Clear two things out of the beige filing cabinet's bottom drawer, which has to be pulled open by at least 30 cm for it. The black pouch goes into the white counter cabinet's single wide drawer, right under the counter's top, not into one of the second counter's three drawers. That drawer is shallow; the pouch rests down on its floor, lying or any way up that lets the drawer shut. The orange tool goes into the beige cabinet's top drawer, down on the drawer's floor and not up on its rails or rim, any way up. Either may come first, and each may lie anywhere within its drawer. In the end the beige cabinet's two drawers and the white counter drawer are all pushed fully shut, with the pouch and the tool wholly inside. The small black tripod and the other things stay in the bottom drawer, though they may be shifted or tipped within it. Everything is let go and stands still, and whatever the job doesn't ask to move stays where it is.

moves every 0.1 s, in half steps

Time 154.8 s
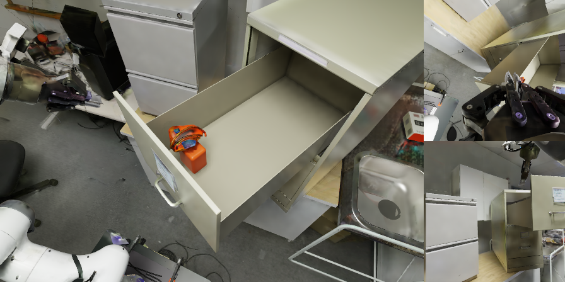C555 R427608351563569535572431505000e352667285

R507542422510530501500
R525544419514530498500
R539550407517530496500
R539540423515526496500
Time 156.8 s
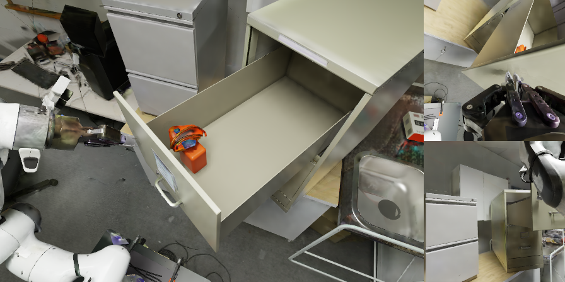C555 R448625334575561527567430474000e341686291

R585488544503504494500
R607488561503504494500
R612488566505504495500
R621488573505504497500
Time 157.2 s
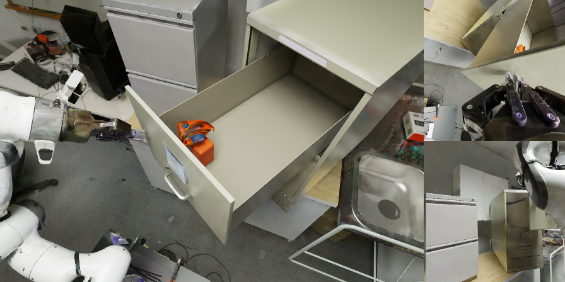C555 R453625338576560526565428474000e343685294

R623488576506504497500
R625488576506504497500
R607488561506504499500
R607488561506506499500
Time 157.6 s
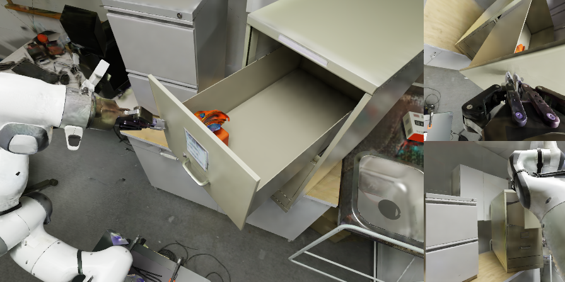C555 R466625348577559525564428474000e348682300

R606486563506506499500
R611484572506506497500
R598484562506504497500
R604484565508504497500
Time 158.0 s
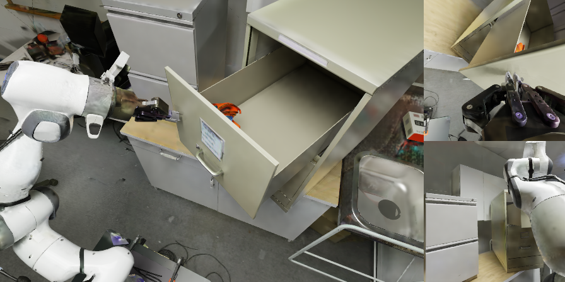C555 R475625356577559524563428473000e354678304

R608484567508504497500
R613484572509504495500
R600484562507504495500
R604484565507504495500
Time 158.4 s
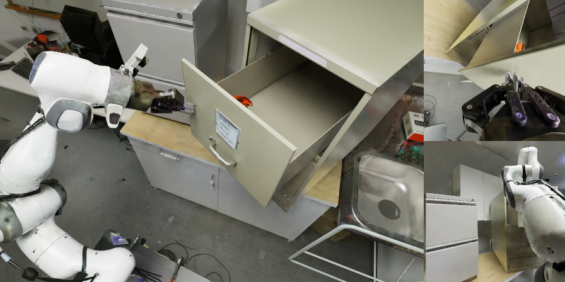C555 R484625363578558523562427472000e360676309

R606484567508504497500
R611482574509504495500
R598482564508502497500
R604482567509502495500
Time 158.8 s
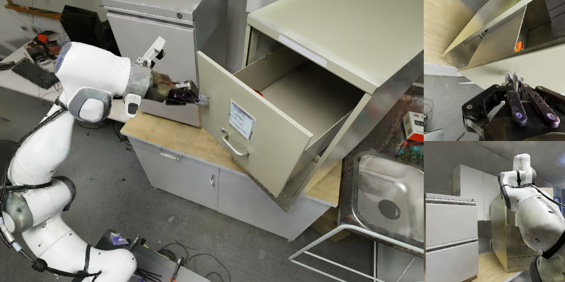C555 R494625371579558522561427471000e368673313

R605482569509502495500
R609482576509502495500
R596482564509502495500
R600482566509502495500
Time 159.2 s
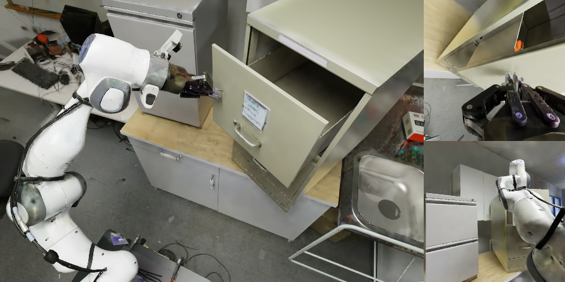C555 R503626378580557520561426470000e376671317

R601480571509500495500
R606480577509500495500
R594480566511500495500
R596480568511500493500
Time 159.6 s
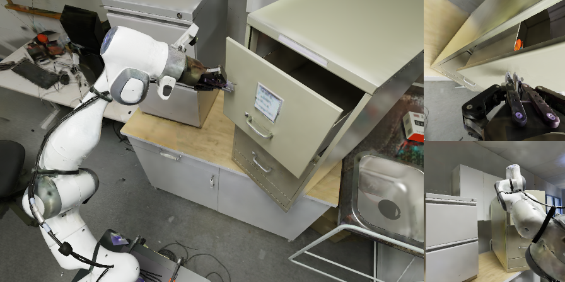C555 R513626386580557519560426469000e387669320

R595478570511500493500
R586478566509500493500
R584478564509500493500
R577478557509500493500
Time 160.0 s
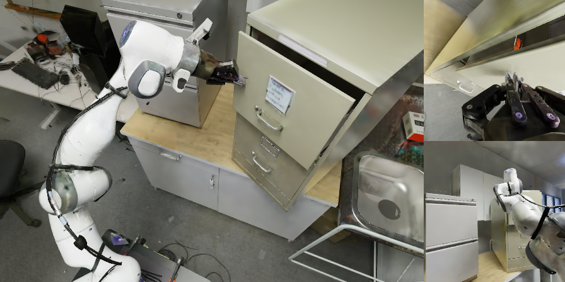C555 R521626392581556519559426468000e396668322

R562478545511498495500
R553478540511498495500
R548478535509498495500
R541478528509498495500
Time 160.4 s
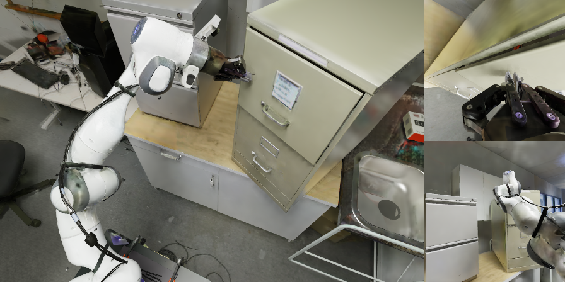C555 R527626397581556519559426468000e405668322

R537478525509500495500
R535478525509500495500
R531478521509500495500
R531478521509498495500
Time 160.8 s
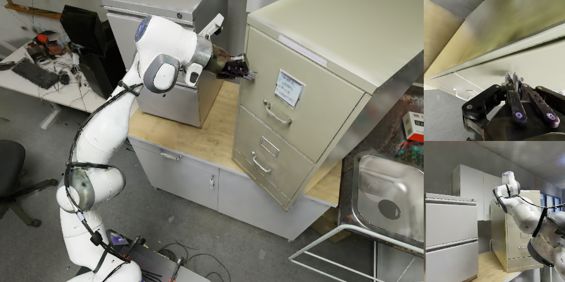C555 R529626399581556519559426467000e408668322

R533478523509498495500
R531478521509498495500
R535478523509498495500
R541478528509498493500
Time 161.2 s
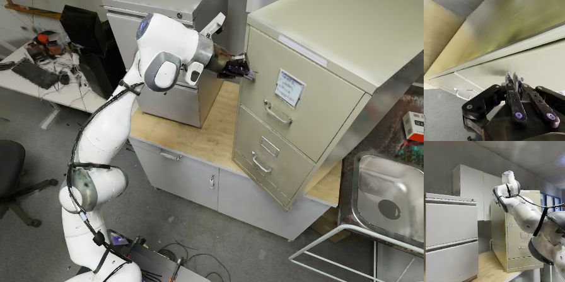C555 R529626399580557519560427468000e410667322

R541478528509498493500
R541478528509498491500
R541478528510498489500
R541478528510498487500
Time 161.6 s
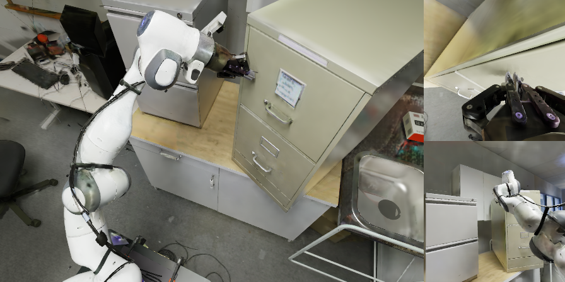C555 R529626399579559518561428468000e413667321

R541478528510498487500
R541478528512498488500
R541478528512498488500
R541478528512498488500
R541478528510498487500
R517486510507498491500
R495492493505500495500
R471498476500500498500
R464500471500500500500
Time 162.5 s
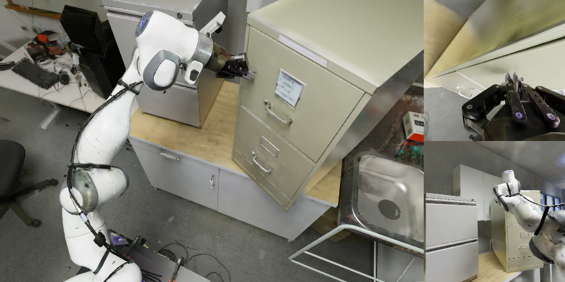C555 R528626399579559519562428468000e411666321

R448502454498500500540
R442508441498502498540
R437512431498504498540
R437516429499504496540
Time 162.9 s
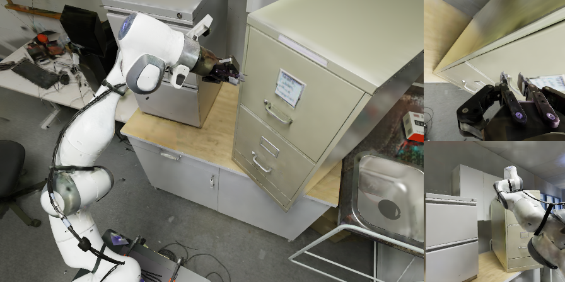C555 R517625392577561520564430469023e398666320

R445516432499504494540
R456516437497504494540
R468514443497506492540
R479510451497506492536
